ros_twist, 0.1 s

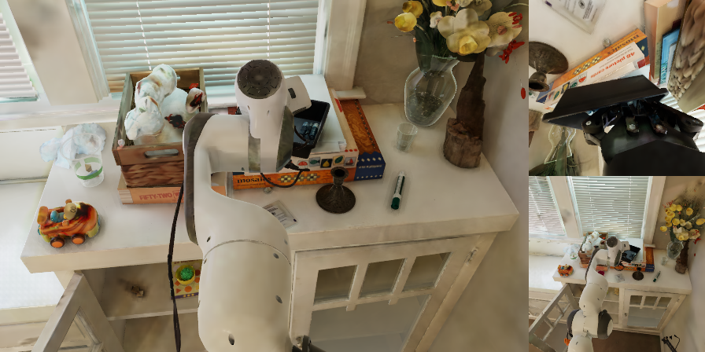R 829 -276 530, 57 -24 -79, 60 77 20, 20. Camera 84 -11 1170, 67 -23 -71, -33 -94 0

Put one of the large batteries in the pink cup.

twist: {linear: {x: -0.011, y: -0.007, z: -0.008}, angular: {x: -0.17, y: 0.15, z: 0.02}}
gripper: {position: 0.021}
